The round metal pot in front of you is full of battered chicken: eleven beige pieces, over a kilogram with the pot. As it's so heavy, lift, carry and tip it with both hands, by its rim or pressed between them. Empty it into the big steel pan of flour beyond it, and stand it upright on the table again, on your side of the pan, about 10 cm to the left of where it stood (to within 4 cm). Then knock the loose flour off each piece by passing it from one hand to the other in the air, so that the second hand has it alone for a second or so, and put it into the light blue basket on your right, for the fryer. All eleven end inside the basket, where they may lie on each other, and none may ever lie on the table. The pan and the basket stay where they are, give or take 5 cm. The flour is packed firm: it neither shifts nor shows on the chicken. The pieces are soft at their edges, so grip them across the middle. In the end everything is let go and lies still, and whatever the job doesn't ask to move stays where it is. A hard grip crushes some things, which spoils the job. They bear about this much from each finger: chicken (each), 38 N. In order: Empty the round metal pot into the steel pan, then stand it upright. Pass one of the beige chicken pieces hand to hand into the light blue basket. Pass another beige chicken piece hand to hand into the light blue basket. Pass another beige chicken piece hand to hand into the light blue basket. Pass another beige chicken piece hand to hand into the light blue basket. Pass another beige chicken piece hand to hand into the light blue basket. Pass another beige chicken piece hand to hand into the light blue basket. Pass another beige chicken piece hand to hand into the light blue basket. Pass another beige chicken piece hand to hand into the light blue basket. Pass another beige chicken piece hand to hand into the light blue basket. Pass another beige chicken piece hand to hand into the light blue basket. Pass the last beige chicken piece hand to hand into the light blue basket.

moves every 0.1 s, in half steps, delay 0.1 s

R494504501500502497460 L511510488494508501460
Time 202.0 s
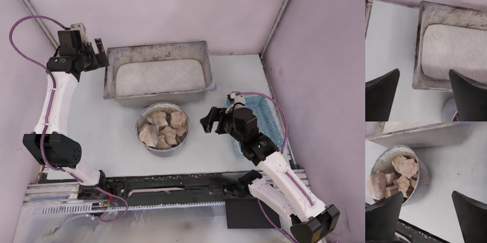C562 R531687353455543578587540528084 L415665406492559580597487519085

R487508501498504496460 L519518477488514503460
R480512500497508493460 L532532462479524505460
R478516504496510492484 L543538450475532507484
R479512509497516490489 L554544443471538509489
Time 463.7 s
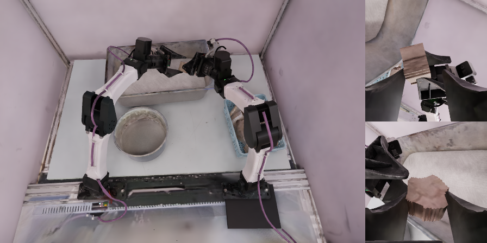C562 R510686420436522573571554546058 L502683420581540542519413546062

R594486452492514477490 L459480495502494504500
R596496456489516475490 L476498500499496504500
R594510452487516473490 L487516498494498505500
R592518448484516471490 L490520497494498505500
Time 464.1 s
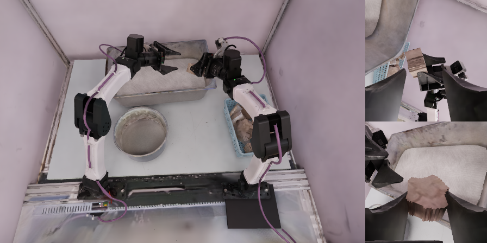C562 R520682414440529575576550542058 L497677419581537545517411542062

R595520447484516471490 L490518497494498505500
R596518449484518471490 L488518499494498505500
R596516446484518471490 L490514500494498505500
R595516443484516471490 L490510500495496504500
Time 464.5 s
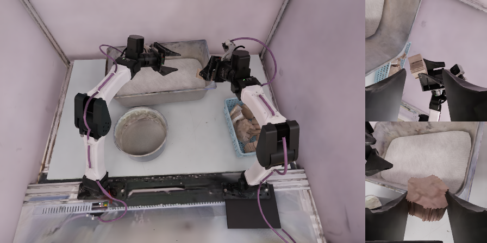C562 R530682407447541574583544534058 L497679419581538544518412543062

R594516442484516471490 L492506501
R592516441485516472490 L496502502
R592514441487516471490
R590512439487514471490 L499496502
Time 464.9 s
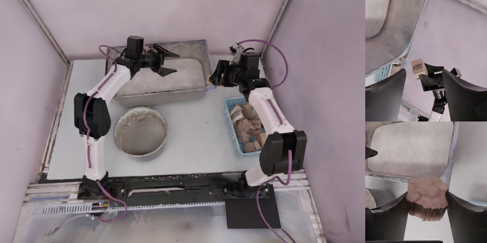C562 R541683400456552573589538527058 L496680418580540544519413545062

R589514438487514471490 L499494502
R589514438484514471490 L500494500
R587512437485514472490 L500496500
R588510435485514472490
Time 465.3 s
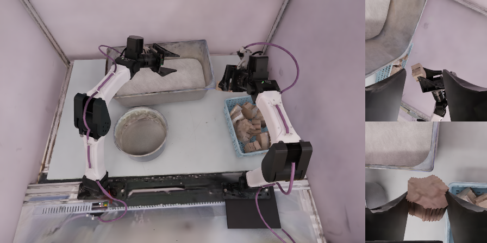C562 R550684392465561570593530520058 L496680419580541545519413545062

R588506435488512472490
R587504434488512472490
R584504435487512473490
R582506434485512472490
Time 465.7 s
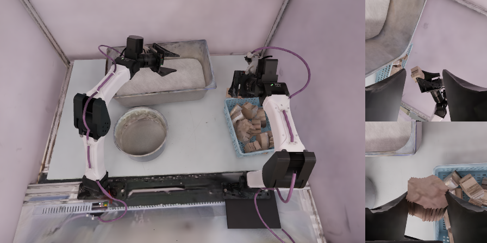C562 R560685384474569567596522514058 L496680419580541545519413545062

R581506432485512472490
R581504432487512473490
R576500436489510475490
R563500447491508479490
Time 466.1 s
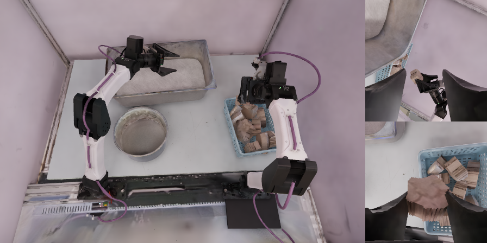C562 R571686374484576563599514508058 L496680419580541545519413545062

R554502453492506480490
R548502461493506483490
R546502464494506484490
R543502467494506484490
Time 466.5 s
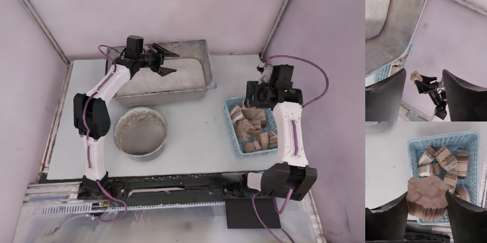C562 R575686370489579560599509507058 L496680419580541545519413545062

R539502469496506485490
R533500475497506488490
R533500475497506488490
R531502473497506488490
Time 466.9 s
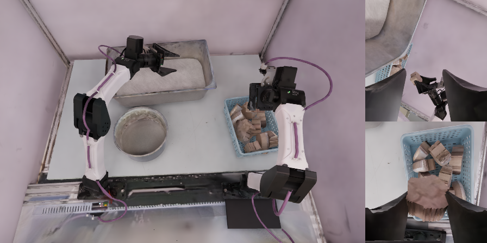C562 R578686368492580559600506506058 L496680419580541545519413545062

R533502475497506488490
R530500475498506489490
R527502480497506490490
R523504482497506490490
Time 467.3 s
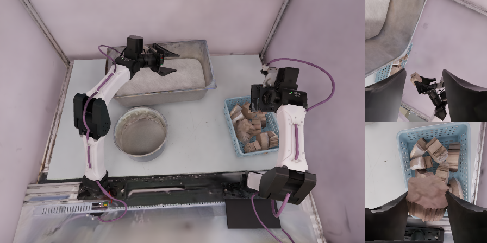C562 R580686366494581559600504505058 L496680419580540545519413545062

R521504485497506493490
R519504487499506492490
R519504487499504492490
R519504487499504492490
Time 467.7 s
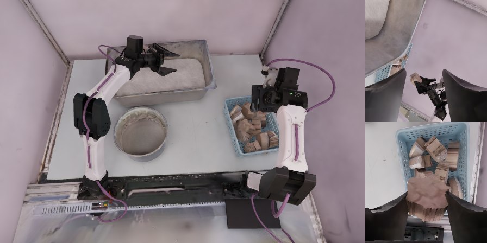C562 R580686365495581558600503505058 L496680419580540545519413545062

R518504488499504494490
R511506491
R505510494
R501510496
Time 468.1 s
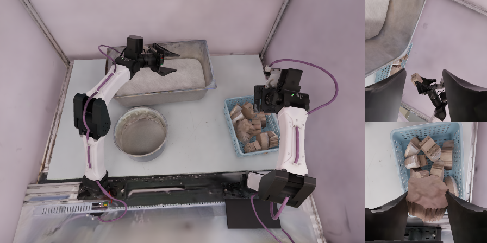C562 R583685364498581559600500503058 L496680419580540545519413545062

R498508499
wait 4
R504510515500504500490
R509518529502508501490
R515532548503512500490
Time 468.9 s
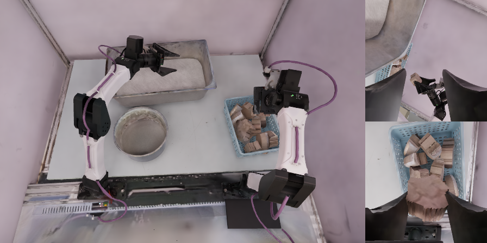C562 R583687364498582558600500503058 L496680419580540545519413545062

R521540567507516500490
R524542579510520500490
R526538588513522499490
R526532590516522499490
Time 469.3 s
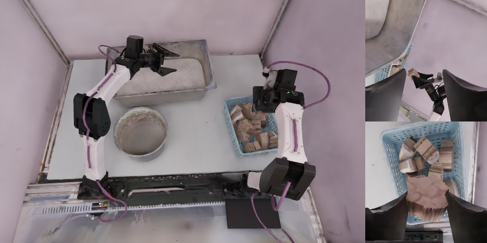C562 R585694369501583556600501498058 L496680419580540545519413545062

R525532592516522499490
R522532590516522499490
R520534588516522499490
R520534588516522499490
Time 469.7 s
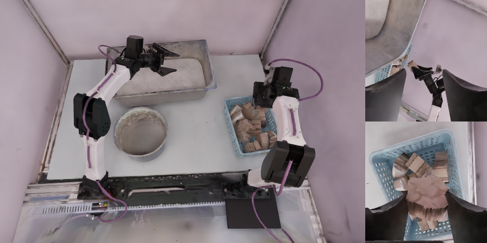C562 R589700379507582558599500488058 L496680419580540545519413545062

R520534588516522499490
R520536586516520499490
R518534584516520499490
R514538569516516499490
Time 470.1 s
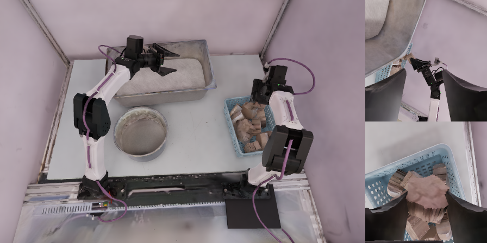C562 R592709389512581558598500480058 L496680419580540545519413545062

R509546556516514499490
R505556541514510498490
R502564531513506499490
R501562530511504498490
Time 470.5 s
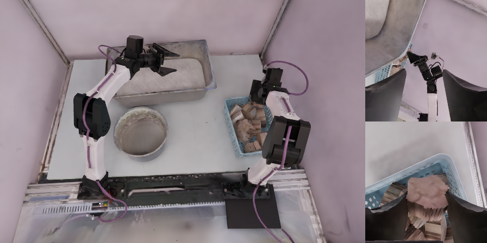C562 R594718393515580559597500475058 L496680419580540545519413545062

R499556532511504498490
R499532532513504499490
R498522523510504500490
R498510516507504500515
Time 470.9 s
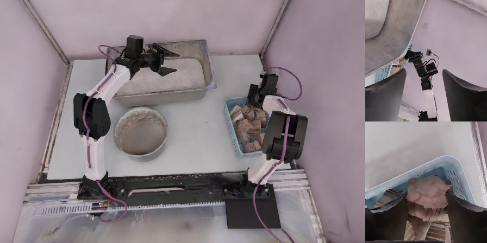C562 R594726395515578561597500475058 L496680419580540545519413545062

R498506513504504501515
R496506512503504500513
R497506510
R497506510
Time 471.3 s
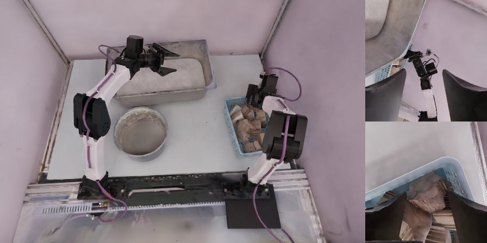C562 R594726395516577561597500475071 L496680419580540545519413545062

R497506510
R497504508
R497488500
R497470493
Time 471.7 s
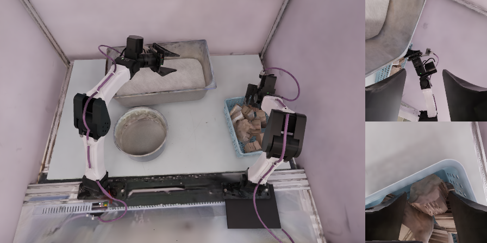C562 R594727396516577562596501474071 L496680419580540545519413545062

R494436484
R493402475
R493366473
R494340478506498499500
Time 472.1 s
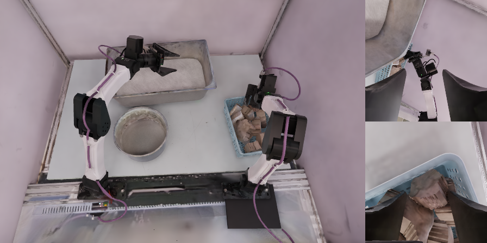C562 R593723394516578560596501473071 L496680419580540545519413545062

R490362463503498500512
R482398440497498500512
R476436416492498501509
R473448411490498503500
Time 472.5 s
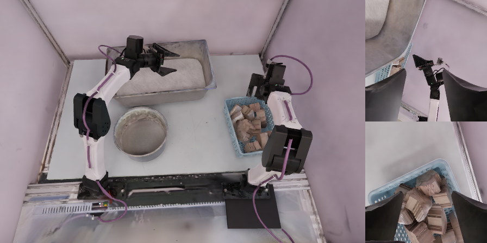C562 R592704392517574565596501473083 L496680419580540545519413545062

R475450411492500501500
R475456408492500501500
R473462407492500501500
R475466405489500502500
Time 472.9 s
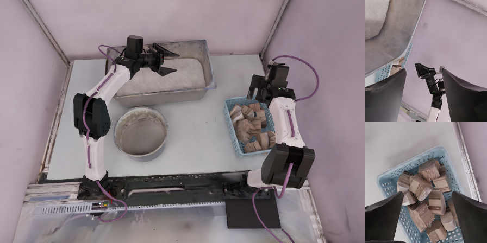C562 R589695383517574566596501474083 L496680419580540545519413545062

R476466406489500502500
R476466406489500502500
R478470415490500500500
R482472423492500501500
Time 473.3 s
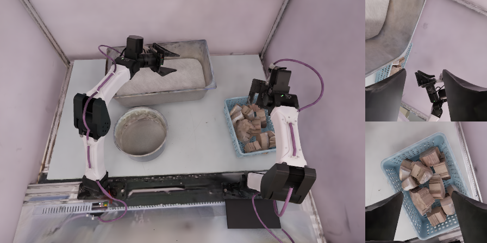C562 R585689373516574565597501474083 L496680419580540545519413545062

R489482443493500500500
R495490459493500500500
R497494473494500501500
R497494480
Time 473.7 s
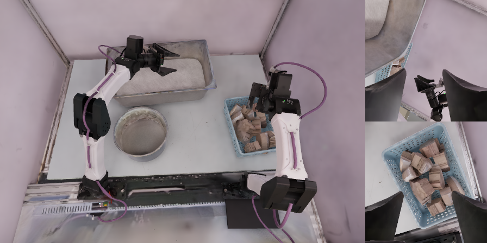C562 R584687366516575564597501474083 L496680419580540545519413545062

R497492483
R497492483
R498490486
R500488490
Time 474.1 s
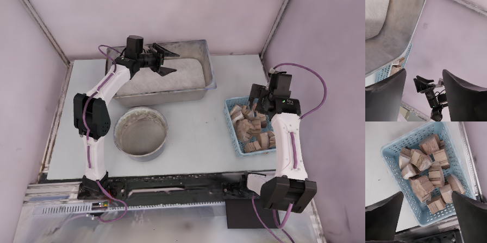C562 R583687365516577562596501474083 L496680419580540545519413545062

R500488497
R500490500
R500496503
hold
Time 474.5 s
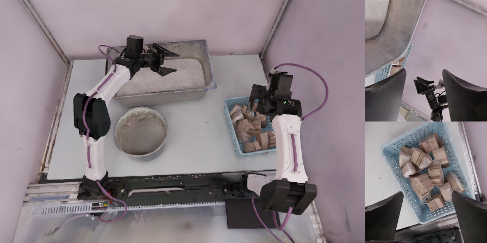C562 R583686364516577562596501474083 L496680419580540545519413545062

hold
hold
hold
hold
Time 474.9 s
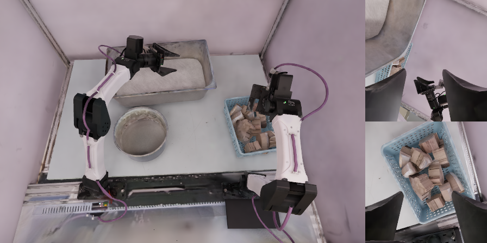C562 R583686364516576562596501474083 L496680419580540545519413545062

hold
hold
hold
hold
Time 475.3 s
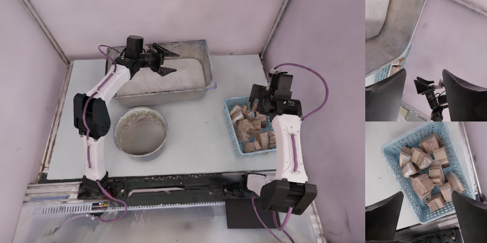C562 R583686364516577562597501474083 L496680419580540545519413545062

hold
hold
hold
hold
